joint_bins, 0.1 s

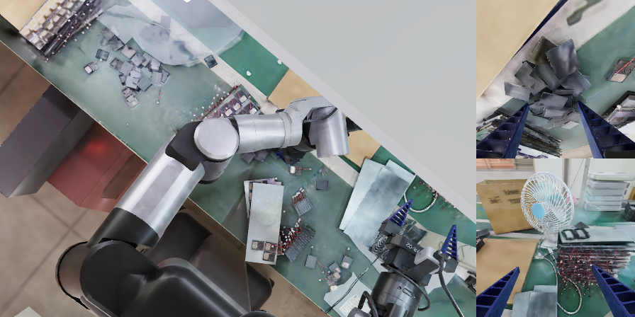R joints 10 -20 5 -136 -9 41 -81, 442 -221 240, 96 14 -25, 15 -99 2, 103. L joints -71 20 -67 -47 69 89 86, 373 128 27, -20 16 -97, -63 -78 0, 70. Camera 264 170 1228, 1 0 -100, 64 -77 0

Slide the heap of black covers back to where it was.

128 128 128 128 128 128 128 255 129 133 128 124 128 128 133 113
